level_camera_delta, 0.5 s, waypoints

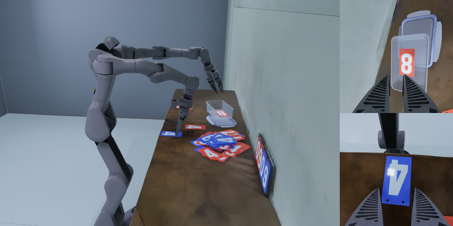R 47 806 1855, -27 96 -4, 4 5 100, 86. L 378 632 2212, 42 90 10, -88 43 -21, 35. Camera 830, 0 34 94, 100 0 0

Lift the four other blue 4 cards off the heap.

R502492496499501500501 L500500499500500500501
